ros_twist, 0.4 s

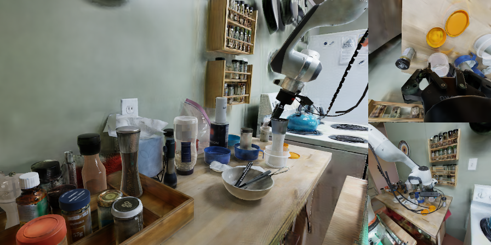R 457 -246 126, 36 12 -92, -36 93 -2, 54. Camera 94 733 317, 68 -71 -19, -72 -69 1

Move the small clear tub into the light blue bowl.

twist: {linear: {x: 0.122, y: 0.058, z: 0.057}, angular: {x: 0.01, y: 0.00, z: -0.01}}
gripper: {position: 0.015}
